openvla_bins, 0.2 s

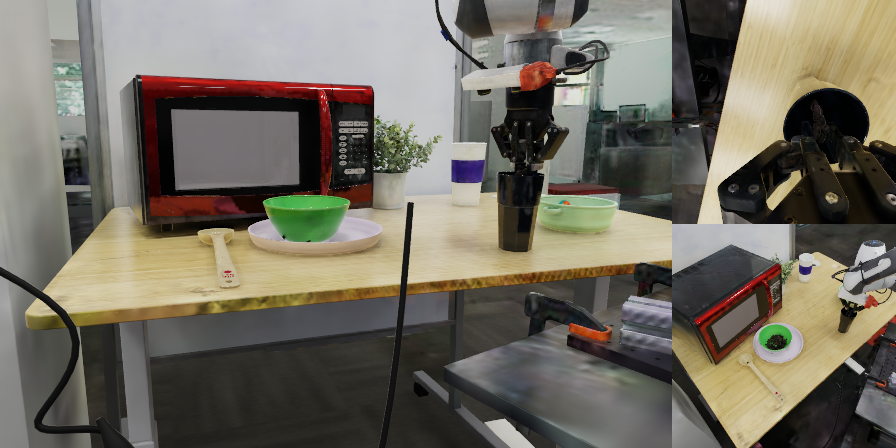R 321 -78 870, 2 98 20, -57 -16 81, 20. Camera 219, 0 -98 -20

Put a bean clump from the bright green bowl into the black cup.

128 130 128 128 128 128 1
